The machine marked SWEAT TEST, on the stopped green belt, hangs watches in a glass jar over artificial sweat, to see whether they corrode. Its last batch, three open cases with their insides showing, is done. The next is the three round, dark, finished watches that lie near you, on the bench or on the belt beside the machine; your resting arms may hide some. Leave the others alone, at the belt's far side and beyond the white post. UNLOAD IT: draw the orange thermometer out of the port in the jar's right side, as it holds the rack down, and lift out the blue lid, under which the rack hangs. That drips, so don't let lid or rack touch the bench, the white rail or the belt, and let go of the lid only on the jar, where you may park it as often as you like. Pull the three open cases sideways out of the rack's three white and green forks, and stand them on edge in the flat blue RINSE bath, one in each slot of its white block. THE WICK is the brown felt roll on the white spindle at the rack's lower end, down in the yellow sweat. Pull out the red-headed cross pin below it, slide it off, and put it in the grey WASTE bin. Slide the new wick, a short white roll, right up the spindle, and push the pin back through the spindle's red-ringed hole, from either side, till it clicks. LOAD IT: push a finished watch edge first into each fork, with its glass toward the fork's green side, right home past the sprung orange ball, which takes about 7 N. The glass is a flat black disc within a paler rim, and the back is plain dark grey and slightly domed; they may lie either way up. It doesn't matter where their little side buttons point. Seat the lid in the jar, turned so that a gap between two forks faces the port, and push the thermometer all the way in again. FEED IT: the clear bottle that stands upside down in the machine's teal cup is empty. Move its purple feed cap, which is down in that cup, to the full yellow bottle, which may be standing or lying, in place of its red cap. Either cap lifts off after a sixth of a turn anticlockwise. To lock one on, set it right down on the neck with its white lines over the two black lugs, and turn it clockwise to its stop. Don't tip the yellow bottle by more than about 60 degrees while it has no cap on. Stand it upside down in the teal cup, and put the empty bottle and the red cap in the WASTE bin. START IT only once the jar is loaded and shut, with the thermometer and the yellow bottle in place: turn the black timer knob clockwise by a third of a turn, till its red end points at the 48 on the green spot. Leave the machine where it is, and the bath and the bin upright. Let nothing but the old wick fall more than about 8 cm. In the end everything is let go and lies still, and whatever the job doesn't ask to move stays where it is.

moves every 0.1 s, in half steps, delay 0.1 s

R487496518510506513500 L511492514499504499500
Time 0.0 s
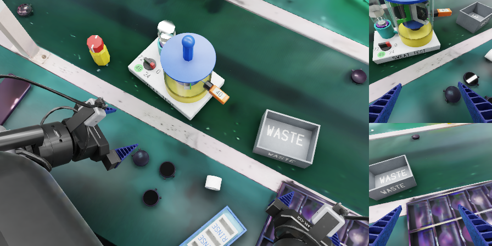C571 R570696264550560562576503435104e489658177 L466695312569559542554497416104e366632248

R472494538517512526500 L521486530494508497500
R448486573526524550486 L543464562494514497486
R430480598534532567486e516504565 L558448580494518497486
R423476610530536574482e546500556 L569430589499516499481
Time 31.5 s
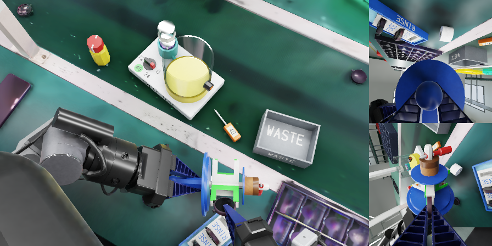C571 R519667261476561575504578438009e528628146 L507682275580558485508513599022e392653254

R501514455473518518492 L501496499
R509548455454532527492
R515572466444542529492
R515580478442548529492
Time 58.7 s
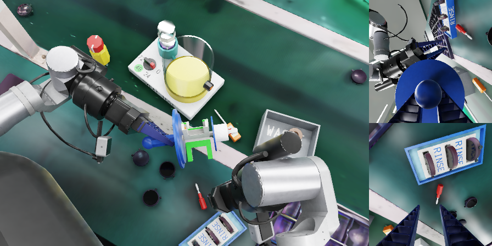C571 R517703270477597497410477463038e540634204 L494682296581513443509594534022e392653290

R485506484494512500500e506496489
R496502493
hold
hold
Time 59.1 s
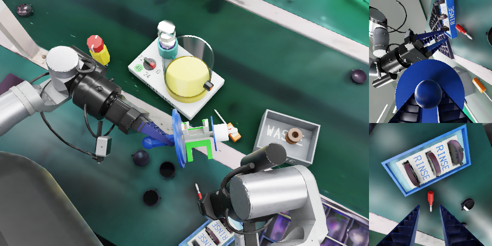C571 R514705266476597495407476472038e540635201 L494682296581513443509594534022e392653290

hold
R493514501501502499493
R486532503501502499493
R480542500499502501492
R484546498499502501495
R490534498
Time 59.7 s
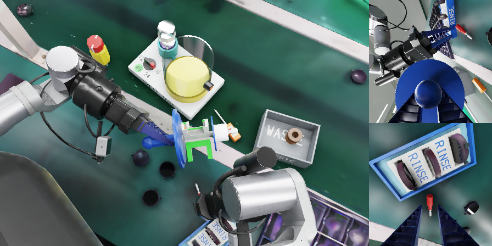C571 R512711267476597496407476473029e538637201 L494682296581513443509594534022e392653290

R492524497
R497510500500500500472
R499504499500500500472
R500500500500500500486
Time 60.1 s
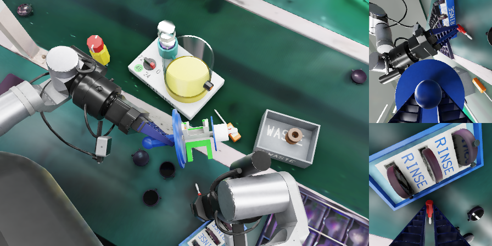C571 R510715266476597496407476473013e536639201 L494682296581513443509594534022e392653290

R500500500500500500488
R500500500500500500488
R500500500500500500489
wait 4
R501464501
R504428504504500501490
R536404535528508506490
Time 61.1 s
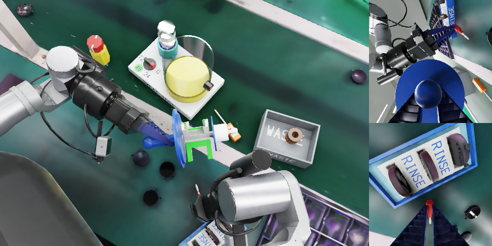C571 R510711266476597496407476473012e538638199 L494682296581513443509594534022e392653290

R566398553549518511490
R581400561555522514490
R577404565556520515490
R547438555534514509490
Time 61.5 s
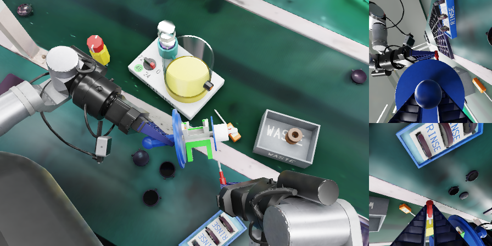C571 R523690277469590531406477475012e542634188 L494682296581513443509594534022e392653290

R516468540511506503490
R497486525
R497496508e494508511
Re493508504
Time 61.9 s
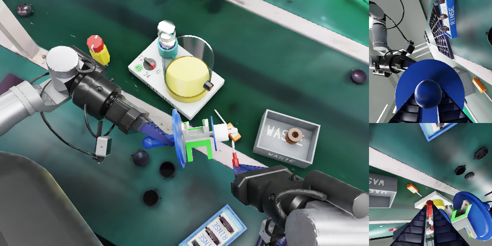C571 R527684284469586541405477477012e543633187 L494682296581513443509594534022e392653290

hold
hold
hold
R500492506497500500490
R497484511496498499490
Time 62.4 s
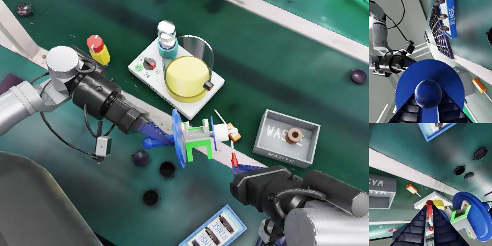C571 R527684284469586541406477477012e542634187 L494682296581513443509594534022e392653290

R494486517
R494492517
R495496518
R497494523
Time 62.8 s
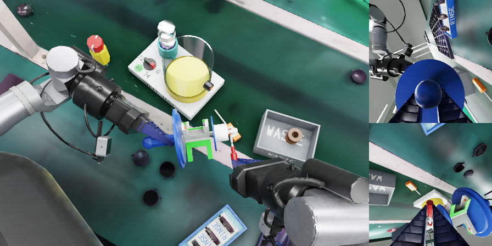C571 R526681287469587539406477476012e543633191 L494682296581513443509594534022e392653290

R497492525
R497490528
R498492521
R500496514
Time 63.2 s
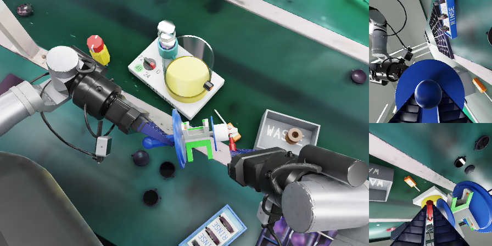C571 R525680292469587539406477476012e543632196 L494681296581513443509594534022e392653290

R500498508
hold
hold
hold
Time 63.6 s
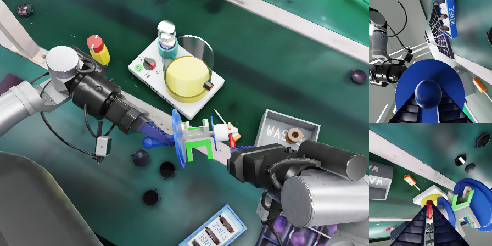C571 R525680293469587539406477476012e543632198 L494681296581513443509594534022e392653290

R501500501499500499517
R500498500499500499517
R500500500500500500513
hold
hold
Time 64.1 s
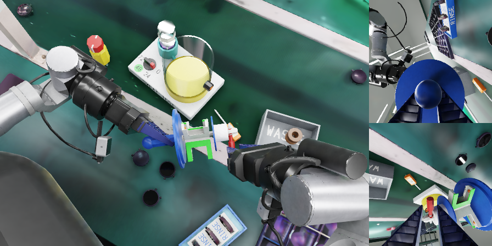C571 R525679293469587539406477476027e543632198 L494682296581513443509594534022e392653290

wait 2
R506480486 L500500500503500500490
R512460472499496499500 L500500503506502500490
R488482470499482487505 L495500515530512502490
R458514474499470479505 L492502527552522505490
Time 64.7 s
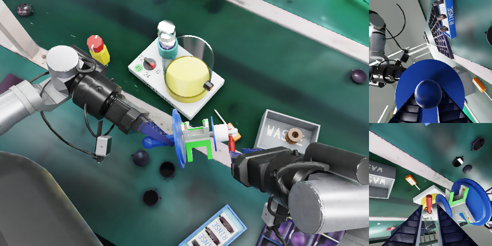C571 R526676290470588537406478474028e544630196 L494682297580517442509592539022e392652292

R437536472498462477509 L494496534562530504490
R434542475496458476506 L494496534562534504490
R431544475495456477508 L494496534562540504490
R433540476496458479506 L491496534559544504490
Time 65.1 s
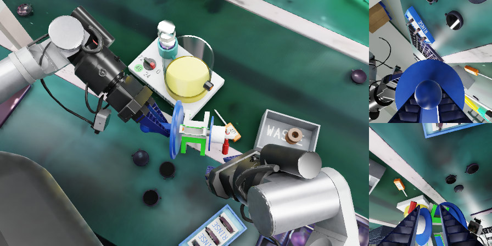C571 R515683285476593528414493450038e543631198 L492683303565546439518568571022e393647305

R435542476495458480509 L492496535555546502490
R434542475493456481506 L492498535552548505490
R434542475493456481508e477514536 L494498537548552507490
R434542475495456483506e474514539 L494496539545556506490
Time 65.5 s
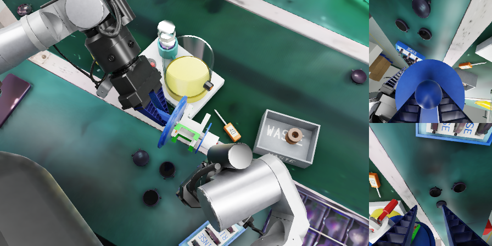C571 R501692280482597518433501426048e540633205 L489683310542571444544538581022e400638319

R434542475492454486508 L494498539541558508490
R437542475492454486506 L494498539538560508490
R442540478492458486508 L494496537531558509490e566438545
R445540478492462489505 L495496535527556510490e564436538
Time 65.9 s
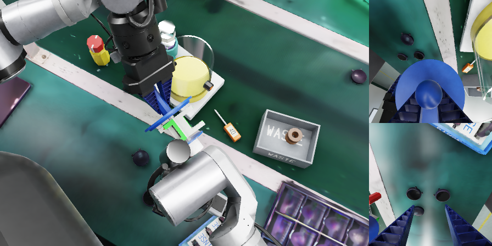C571 R488700275488599508460503408058e535635213 L487682317516587454575520563022e414629329

R461528485493472493500 L495498530520540509490
R478518488494482494500 L498500518511524506490
R493508496497492497500e503488517 L498502507506510503490
Re507488510 Le500484508
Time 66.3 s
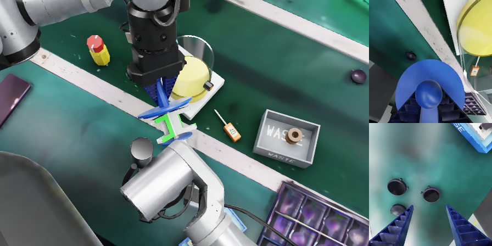C571 R480705272492600502477500403061e531636219 L486682322500593462588518544022e423621334

R506500500 Le496484507
L500498506
hold
hold
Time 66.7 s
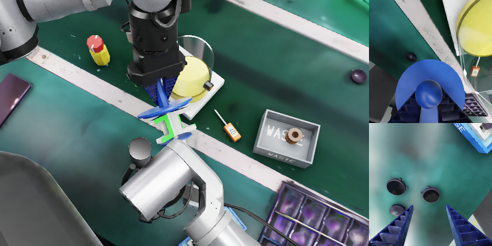C571 R480705272492600502478500403061e531635220 L486682322500593463588518544022e423620335

hold
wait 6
R496520499
R494538497
R494546494499500499494
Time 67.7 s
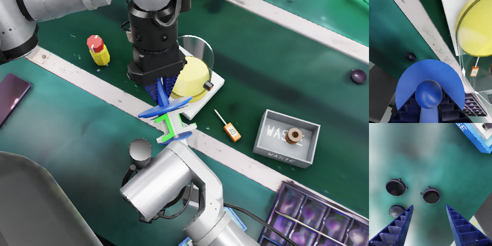C571 R480707272492600502478500403061e531635220 L486682322500593463588518544022e423619335

R494546497499502499494
R496534499500500500494
R499522499
R500510500500500500478
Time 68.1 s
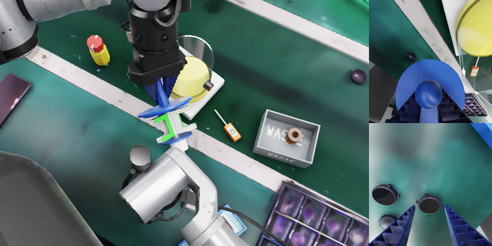C571 R479715271492600502478500403055e529638219 L486682322500593463588518544022e423619335

R500504500500502500479
R499502501500500500488
R500502503500500500492
R500500503500500500492
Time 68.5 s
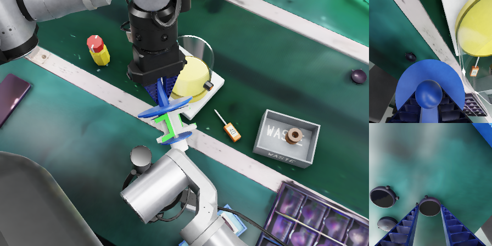C571 R479716271492600502477500403041e529638219 L486682322500593463588518544022e423619335

R499500501500500500493
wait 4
R500470503
R500440503501502501490
R500420520503518517490
R502416531502532531490
R508418545499540540490
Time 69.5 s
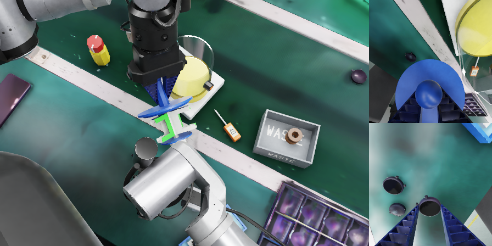C571 R478704273484599503469498405041e532636218 L486682322500593463588518544022e423619335

R503422547496542545490
R508424548492546547490
R509426547488544548490
R508424548485540548490
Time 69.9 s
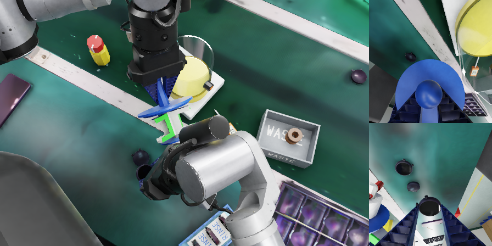C571 R478687282455589508446480418041e535635214 L486682322500593463588518544022e423619335

R508424548482538548490
R506428547479534548490
R509432547478532546490
R509472538485520528490
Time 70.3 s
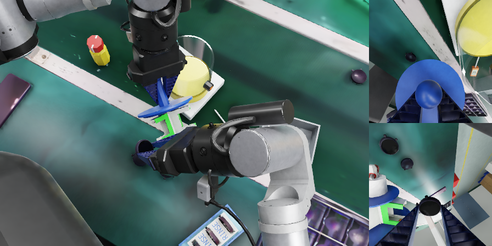C571 R479672292429570512439449439041e534635216 L486682322500593463588518544022e423619335

R509510530494508511490
R505514514
R501504504
hold
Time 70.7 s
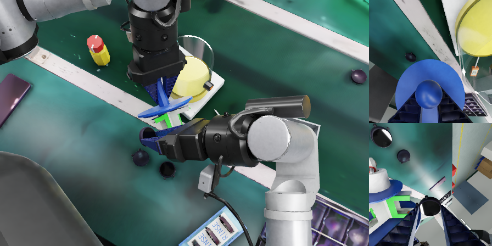C571 R480672297424564514441441445041e532634219 L486682322500593463588518544022e423619335

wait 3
R501506504
R503514511501502501490
R507520516
R512524516500502503490
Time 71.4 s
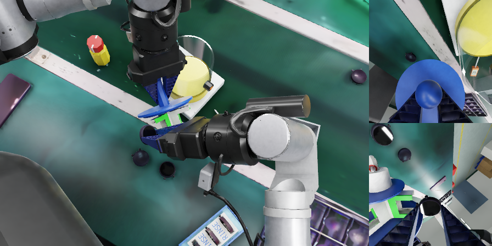C571 R481673299424563515441441445041e532634220 L486682322500593463588518544022e423619335

R515522516
R517516514
R511510512e508482511
R508506506e511484506
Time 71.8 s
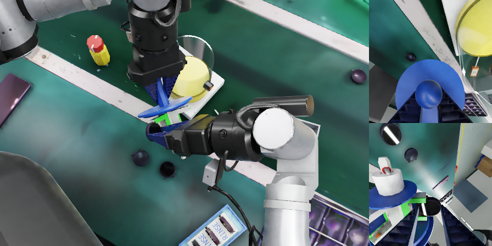C571 R483677301423562515441440445041e530633223 L486682322500593463588518544022e423619335

R507506504
R504502501
hold
hold
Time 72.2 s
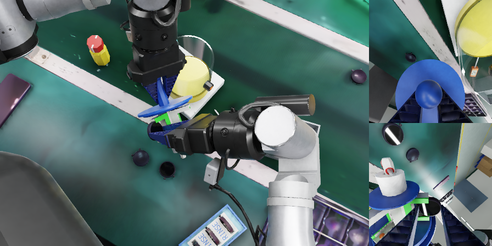C571 R484678302423562515441440445041e532631224 L486682323500593463588518544022e423619335

R501500501501500499514
R501500501500500500505
hold
hold
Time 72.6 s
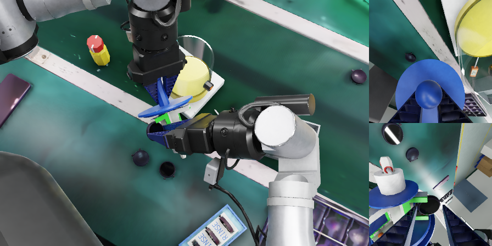C571 R484677302423562515441440445047e532631224 L486682323500593463588518544022e423619335

hold
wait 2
R503500500503506489500
R506496500506510477500
R506492497513516462500
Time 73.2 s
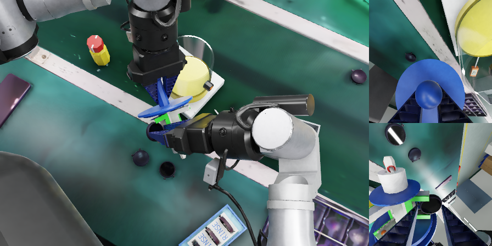C571 R485677302427566518436444447045e533632221 L486682322500593463588518544022e423619335

R503488497518522449500
R485476484516512465480
R465468475509500486480
R471476475504502490470
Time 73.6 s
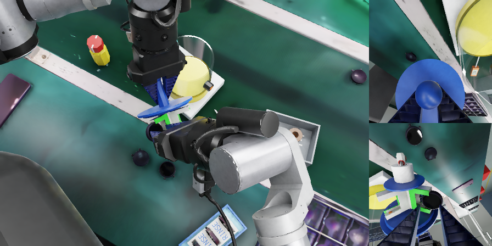C571 R485675302450580533418468452032e539632213 L486682322500593463588518544022e423619335

R471476475504504490480
R465502484503500494491
R462526495
R480534505
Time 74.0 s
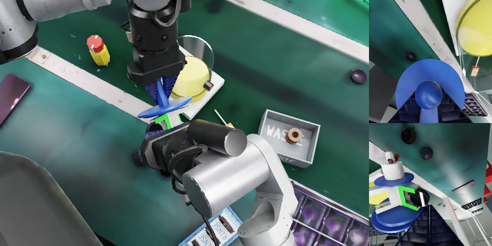C571 R480673299456582536415475453004e539632211 L486682322500593463588518544022e423619335

R504530513
R518528516
R522528517 L497498494
R524522516 L496498493
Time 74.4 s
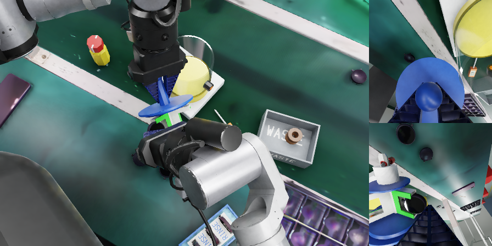C571 R478678301454581535417473452001e537634212 L487682323501593464588517545022e423619335

R524518513499504499505 L494498491
R521510510500504497505 L493498490
R520506509500504497506 L492498489
R518504507501504496506 L492500489
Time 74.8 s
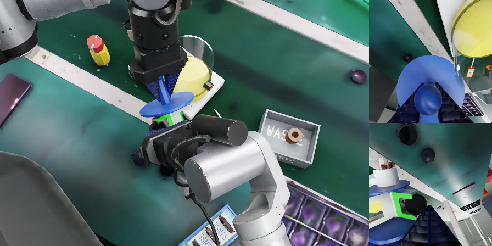C571 R479680302453581534417472452000e536634213 L488682324502594465588516546023e423619335

R518504507501504496506 L492500489
R518504507501504496506 L490500487
R518504507501504496506 L490500487
R518504507501504496506 L490500487
R518504507501504496506 L490500487
R518504507501504496506 L490500487
R518504507501504496506 L490500487
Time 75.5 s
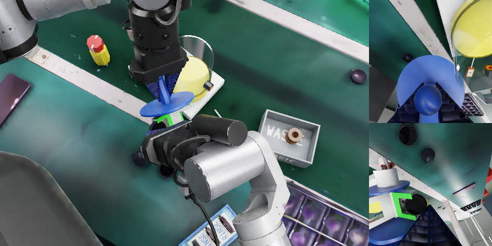C571 R479680302453581534417472452000e536634213 L488682324502594465587516546023e423619335

R518504507501502496506 L490500487
R518504507501502496506 L490500487
R518504507500504497506 L490500487
R514500503500504497506 L490500487496504504490
R511496500500502497506 L490500487496504504490
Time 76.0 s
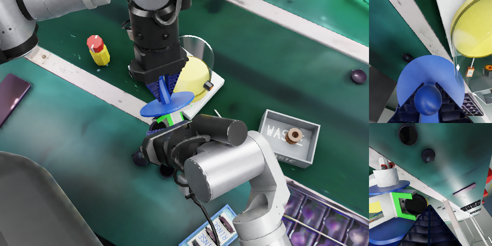C571 R479680302453581534417472452000e536634213 L488682324502594465588516546023e423619335

R506488492501500499506 L492500489
R499482487501500499506 L490500490
R496486487500500500506 L490502493
R496492490500500500505 L494502497
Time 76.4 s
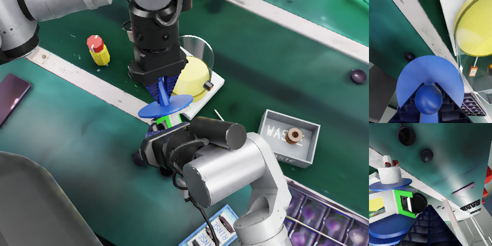C571 R479678300453582534417472452001e537634212 L487682323500593463588518544022e424619335

R497496494500500500505
R499498496500500500505
hold
hold
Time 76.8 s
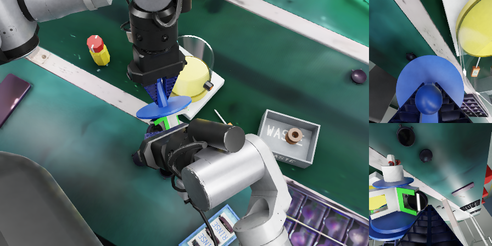C571 R479677300454582534417473452002e537634210 L486682322499593463588518544022e423619335

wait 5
R502490490515504507500
R505480479532510516500
R512492486524514505519
R513504502511512492519
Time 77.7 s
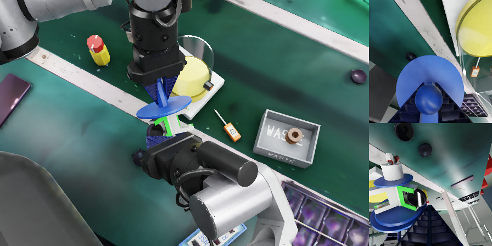C571 R480675297452574547415475453006e538637201 L486682322499593463588518544022e423619335

R511504512509510486530
R510508510506510486521
R507508510505510485529
R508510511505510485520
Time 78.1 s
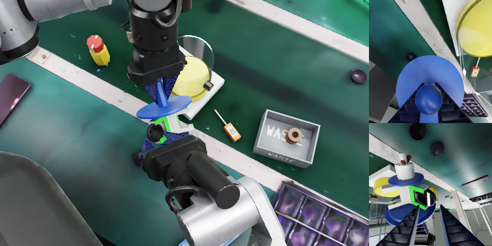C571 R484676299464575555409486460043e536640198 L486682322499593463588518544022e423619335

R494520514503504492514
R480530517501500499505
R488526514
R500516508
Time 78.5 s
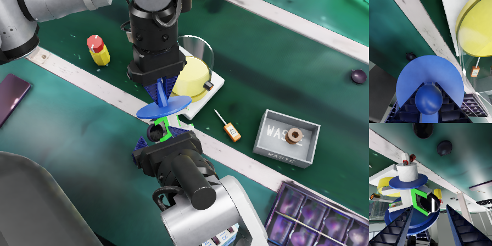C571 R483680302470576558408492462061e533642199 L486682322499593463588518544022e423619335

R506504506499500501500
R501498501499498504500e499500501
R506494500497492508496
R510494499494490514500
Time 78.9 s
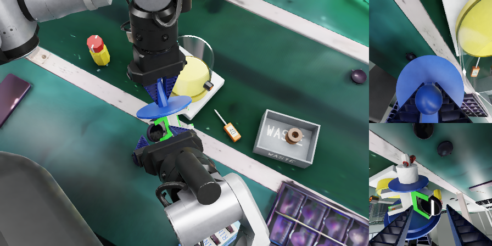C571 R483681303467576556409489461061e533642200 L486682322499593463588518544022e423619335

R518492502496492513495
R516492502497492511500
R513494502497494508500
R511498503
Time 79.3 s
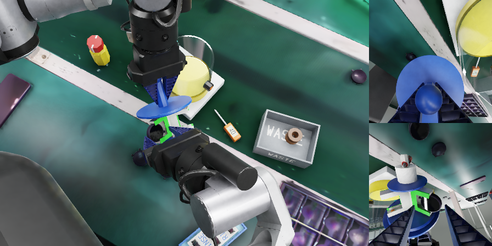C571 R485680302456574551413479455056e536639200 L486682322499593463588518544022e423619335

R501496499499498504500
R496492493500496506500
R494488491499498504484
R490488487499498504484
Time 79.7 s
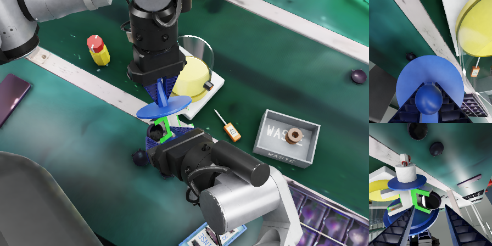C571 R485678301453573549415476454053e537638200 L486682322499593463588518544022e423619335

R483486486500496503472
R483488486500498500480
R479488487500498500474
R478492485499498501484
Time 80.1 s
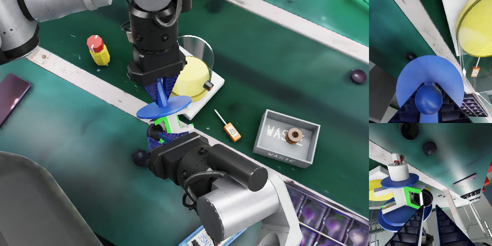C571 R482676299451572548416474453018e537638199 L486682322499593463588518544022e423619335

R472510497499500501493e482518501
R465526506e470526507
R480530514
R507528519
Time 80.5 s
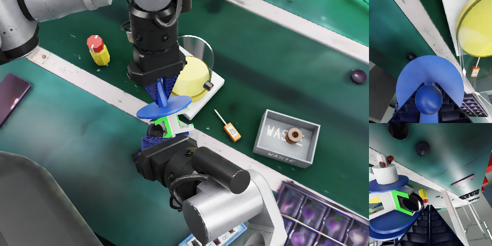C571 R477678298450572548416474452004e534641200 L486682322499593463588518544022e423619335

R519526523
R521524524
R524518522 L497498494
R520512514 L496498493
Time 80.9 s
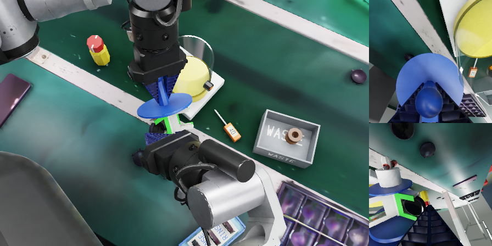C571 R479682302450572547417473452002e533642202 L487682323500593463588518544022e423619335

R506504506
R503502506
R503500503
R503500503
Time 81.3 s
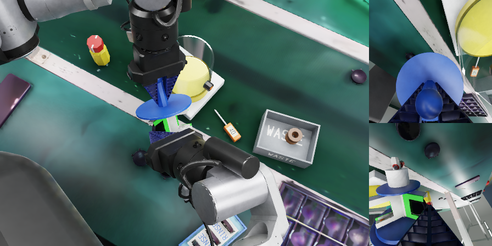C571 R480683303450572547416473452002e533641202 L486682322499593463588518544022e423619335

R503500503
R503500503
R503500503
R503500503
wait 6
R506480477513504502500 L497498500500502497490
R509460455524508505500 L496496499499504496490
R514484445510498490512 L473476498495528477490
R509512449492488474512 L452454496491554459490e419460517
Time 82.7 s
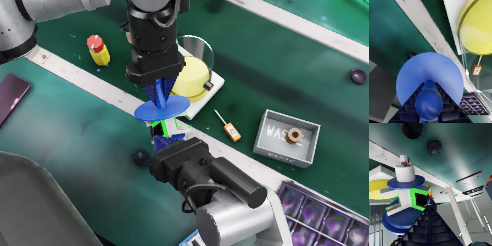C571 R484680298452568555414478453005e534642194 L485681321501592461591515538022e420619335

R513530462481484466519 L441444496492562449490e399450514
R511538465478482466513 L438442493494562445490
R510544473477480467519e503486558 L439438489497560442490
R510550476474480467513e495490566 L441434490498558441490
